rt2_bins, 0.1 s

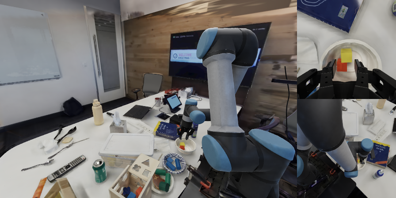R 380 -211 97, 4 4 -100, -71 -70 -6, 37. Camera 100 526 684, 61 -71 -36, -75 -66 1

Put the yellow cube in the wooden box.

0 128 128 125 129 127 128 143
